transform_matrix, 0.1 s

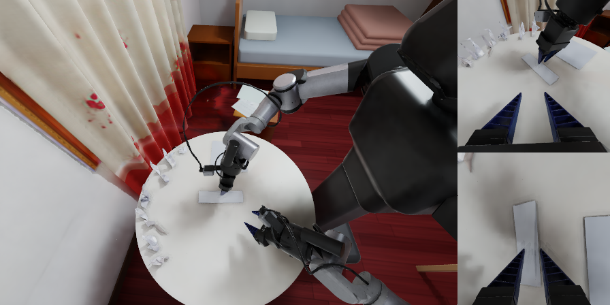R 493 -40 29, 32 23 -92, -5 -97 -25, 34. L 381 98 101, 67 -52 -53, -61 -79 0, 50. Camera 463 272 793, 0 -56 -83, -100 1 0
right matrix: 0.946 -0.050 0.321 0.493 -0.128 -0.966 0.226 -0.040 0.299 -0.255 -0.920 0.029; gripper: 0.034
left matrix: 0.420 -0.612 0.670 0.381 -0.324 -0.791 -0.519 0.098 0.848 0.001 -0.530 0.101; gripper: 0.050

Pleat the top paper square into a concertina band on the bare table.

right matrix: 0.946 -0.050 0.320 0.493 -0.128 -0.966 0.226 -0.043 0.297 -0.255 -0.920 0.054; gripper: 0.050
left matrix: 0.419 -0.613 0.670 0.381 -0.325 -0.790 -0.520 0.098 0.848 0.000 -0.530 0.101
